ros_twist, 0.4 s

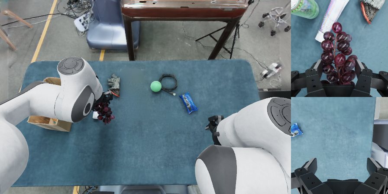R 329 -252 308, 1 0 -100, -100 -2 -1, 85. L 497 175 179, 1 1 -100, 50 -87 0, 53. Camera 255 -29 870, 39 0 -92, 3 -100 1

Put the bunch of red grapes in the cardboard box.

right_twist: {linear: {x: 0.000, y: 0.000, z: 0.000}, angular: {x: 0.00, y: 0.00, z: 0.00}}
right_gripper: {position: 0.085}
left_twist: {linear: {x: 0.036, y: 0.247, z: 0.132}, angular: {x: -0.01, y: -0.01, z: -0.80}}
left_gripper: {position: 0.013}
